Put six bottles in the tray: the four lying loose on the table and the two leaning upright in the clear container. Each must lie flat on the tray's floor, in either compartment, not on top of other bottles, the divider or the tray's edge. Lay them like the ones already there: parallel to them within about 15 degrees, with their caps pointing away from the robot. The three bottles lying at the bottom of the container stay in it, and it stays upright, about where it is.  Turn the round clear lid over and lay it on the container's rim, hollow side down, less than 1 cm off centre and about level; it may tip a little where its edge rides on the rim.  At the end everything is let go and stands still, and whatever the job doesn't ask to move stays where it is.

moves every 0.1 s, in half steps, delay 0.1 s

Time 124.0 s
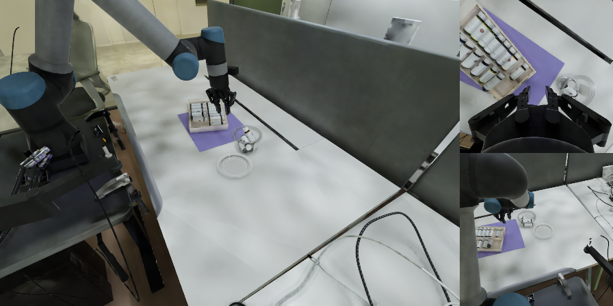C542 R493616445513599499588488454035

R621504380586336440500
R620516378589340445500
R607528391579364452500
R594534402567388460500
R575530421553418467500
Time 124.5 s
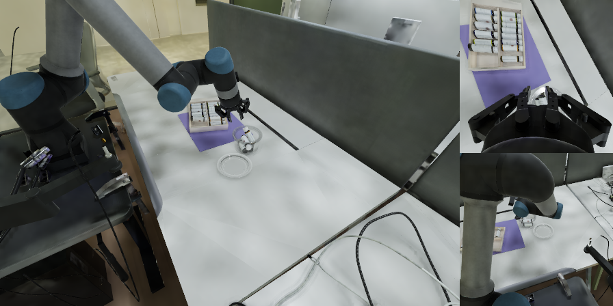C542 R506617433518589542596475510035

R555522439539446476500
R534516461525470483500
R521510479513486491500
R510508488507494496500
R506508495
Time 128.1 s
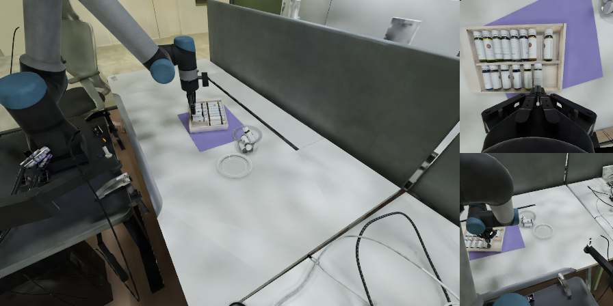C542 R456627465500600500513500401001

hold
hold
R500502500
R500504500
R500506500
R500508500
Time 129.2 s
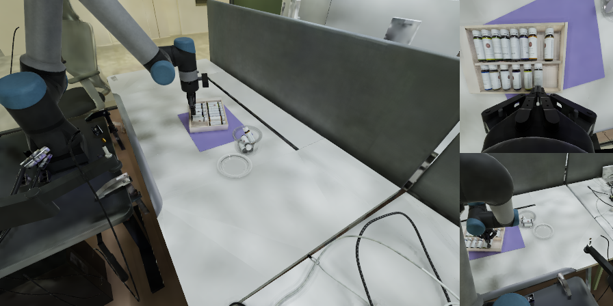C542 R456628465500600500514500401001

R500510500
R500510500
R500510500
R499508498
R499508498
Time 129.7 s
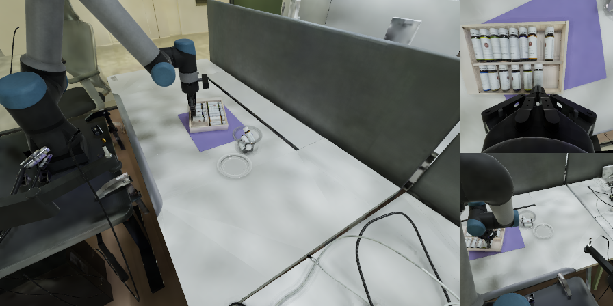C542 R456630465500600500514500401001

R499508498
R499508498
R499508498
R499508498
R499508498
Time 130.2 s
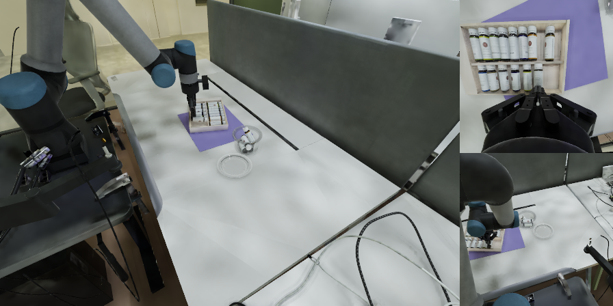C542 R456631465500600500514500401001

R500508500
R500508500
R500510500
R499510498
R500508500
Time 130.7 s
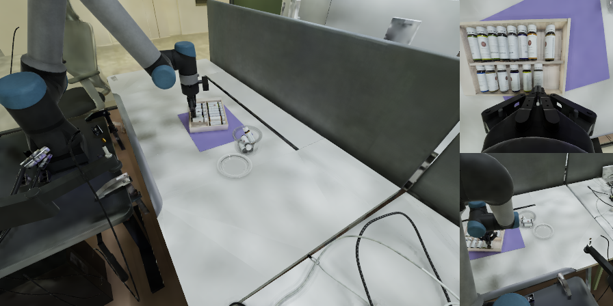C542 R456632465500600500514500401001

R499508498
R499506498
R499506498
R500508500
R500508500
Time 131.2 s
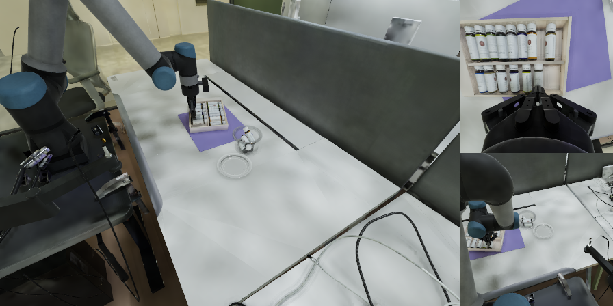C542 R456633465500600500514500401001

R500508500
R500508500
R500508500
R500506500
R500504500
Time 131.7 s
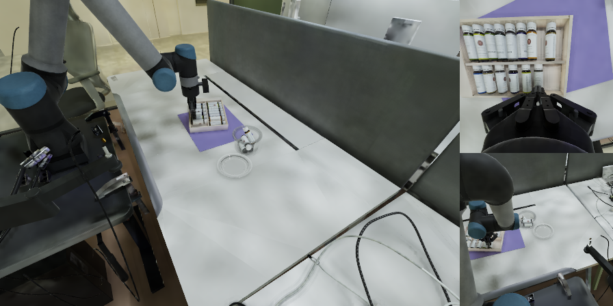C542 R456634465500600500514500401001

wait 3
R499486498
R499468498
R504434496499496498534
R508402494498492496534
R537400475498468487534
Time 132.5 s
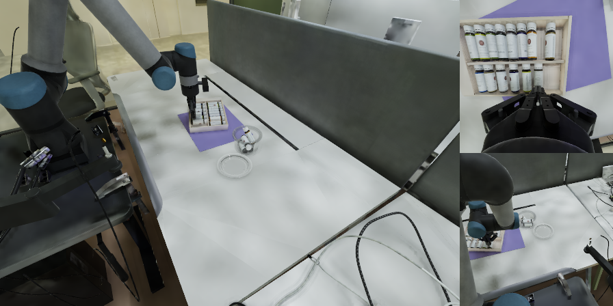C542 R456632465500600500514500401001

R564408457498446479534
R603422429498412463522
R634436409497384453507
R656446392499364445500
R669454381503350438500
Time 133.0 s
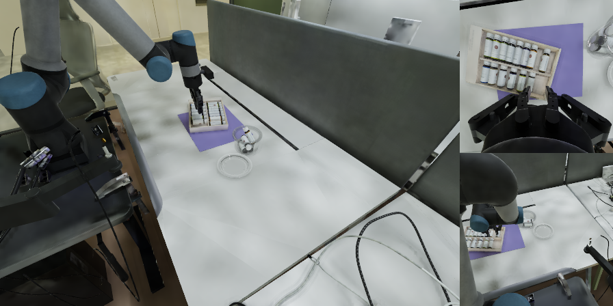C542 R466620458512599502545496411035

R675462376511342437500
R681472370519332435500
R685482369531324436500
R691490363540316436500
R688504365544324440500
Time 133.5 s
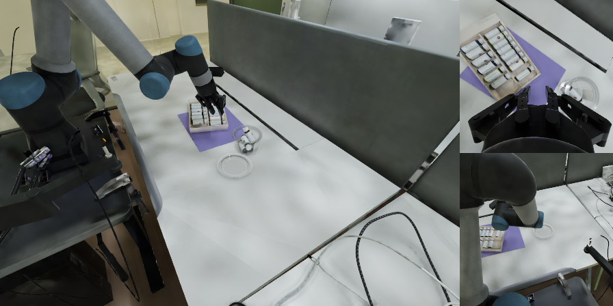C542 R487616444528593522589484458035

R683516365548332443500
R663524377542358450500
R640530391539382456500
R612526411531412464500
R581518433524440472500
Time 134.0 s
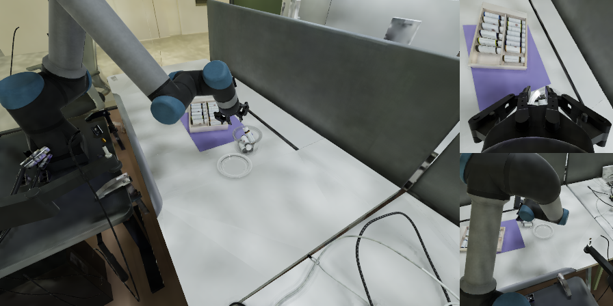C542 R506619432519583552594469514035

R552510456516466483500
R528504475508482489500
R515500486504492496500
R507500492
R505498493
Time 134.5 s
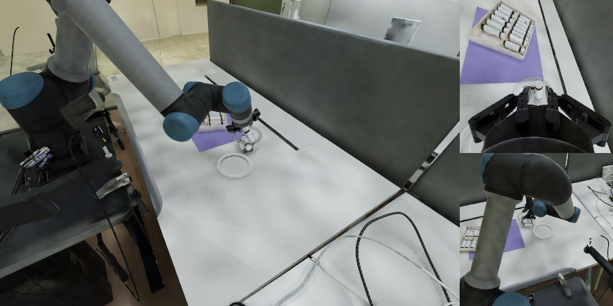C542 R513621425515577563586459529035

R504498496
R503498496
hold
hold
hold
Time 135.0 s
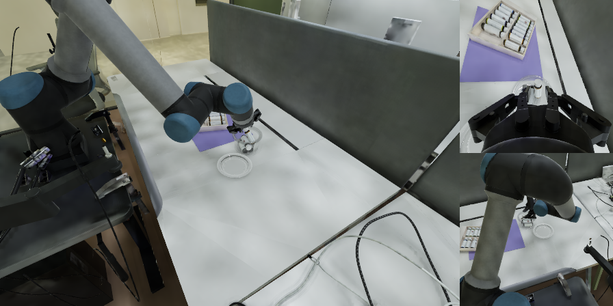C542 R514620425515576563586459530035

hold
R500510509500500500494
R503518516500500500494
R504530527500500500494
R506540535
R507538532
R505532529
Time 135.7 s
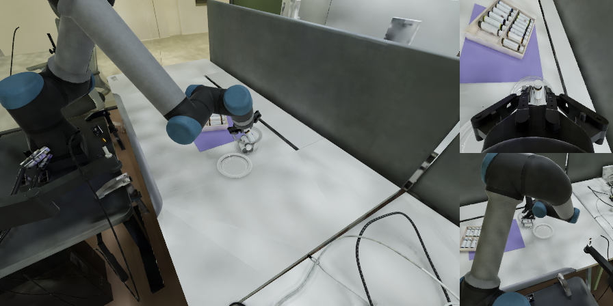C542 R515623427515576563586459529029

R503522521
R503514514
R503508510
R502504508
R501504506500500500481
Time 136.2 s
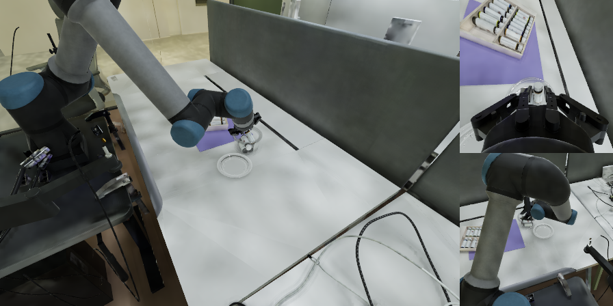C542 R515627429515576563586459529029

R500502504500500500481
R500502504500500500481
hold
R497490499500500500490
R498480496500500500490
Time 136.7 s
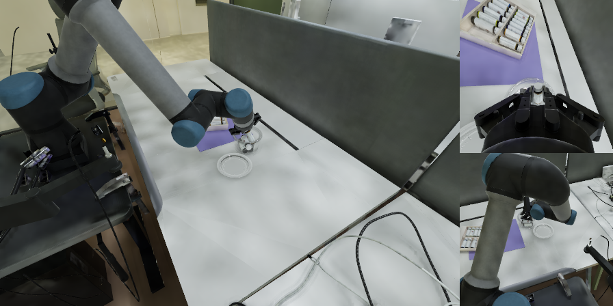C542 R515627430515576563586459529020

R497454495500500500490
R497430495
R497388495
R497352495
R486354503488518504490
R474364511477536507490
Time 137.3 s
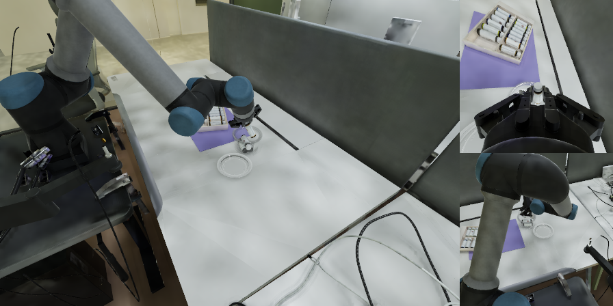C542 R515616430515576563587459529020

R449400527454570516490
R426432543435598523490
R408460554421622530490
R396476560412636534490
R389494564410644544490
